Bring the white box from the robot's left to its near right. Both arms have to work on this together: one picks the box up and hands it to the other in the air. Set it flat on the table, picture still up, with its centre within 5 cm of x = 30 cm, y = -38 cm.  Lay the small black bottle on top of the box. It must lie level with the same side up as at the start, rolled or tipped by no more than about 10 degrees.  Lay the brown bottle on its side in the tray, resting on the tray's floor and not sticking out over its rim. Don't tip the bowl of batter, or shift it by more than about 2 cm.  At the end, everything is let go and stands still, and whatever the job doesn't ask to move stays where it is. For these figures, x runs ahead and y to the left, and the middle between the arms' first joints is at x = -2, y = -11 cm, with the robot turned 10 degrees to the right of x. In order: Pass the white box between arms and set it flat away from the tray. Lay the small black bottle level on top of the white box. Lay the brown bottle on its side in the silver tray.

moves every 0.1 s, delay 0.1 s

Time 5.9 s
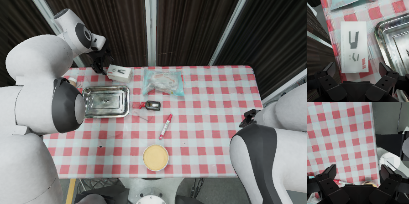C568 R569646274502600499484499401085e550563158 L441706382534593490472500404085e433593282

L511533507501496502500
L510527507501497502500
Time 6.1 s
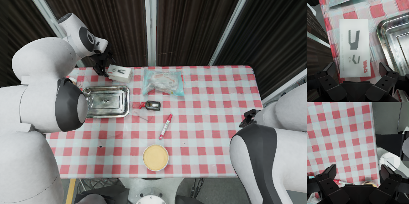C568 R569646274502600499484499401085e550563158 L442711382534593489472499404085e433595283

L508522507501497502500
L506515507501497502500
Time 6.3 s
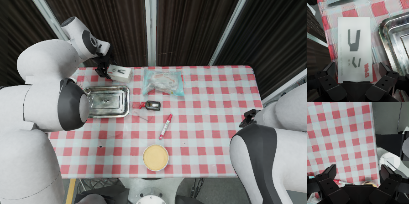C568 R569646274502600499484499401085e550563158 L443714382534593489472499404085e433597284

L504510507501497502500
L503506508501497502460
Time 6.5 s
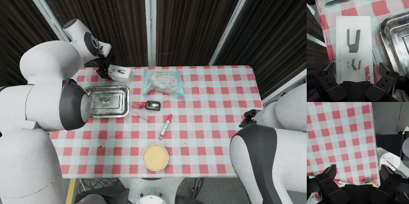C568 R569646274502600499484499401085e550563158 L444716381534593489472499404085e433597284

L502504508501497502460
L502504508501497502460
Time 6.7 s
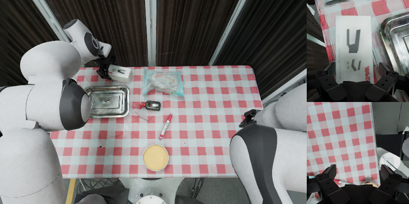C568 R569646274502600499484499401085e550563158 L444716381534593489472499404077e433598285

L502504507501497502460
L501504504501497502460
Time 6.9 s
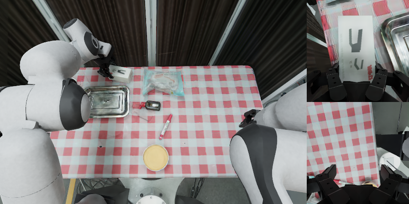C568 R569646274502600499484499401085e550563158 L444715382534593490472500404057e433598285

L501504504501497502460
L501504503501497502460
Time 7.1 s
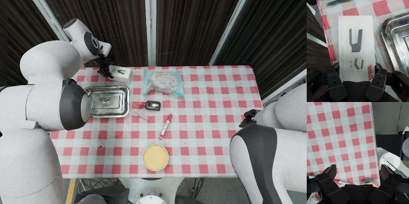C568 R569646274502600499484499401085e550563158 L444715382534593490472500404056e433598285

L500503503501497502460
L500497503501497502490
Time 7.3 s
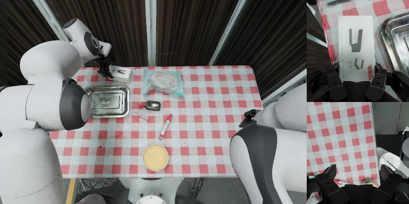C568 R569646274502600499484499401085e550563158 L444715382534593490472500404056e433597284

L500491503501497502490
L501478502501497502490
L502464501501497502490
R496502503 L513449488501497502490
R491505507500500502500 L524439473500498502490
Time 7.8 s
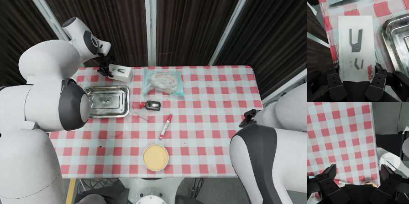C568 R569646274502600499484499401085e550563158 L444712383535593491473501404056e434596284

R478512517501501504500 L538440451499498502490
R466520527501502507500 L548445434498498503490
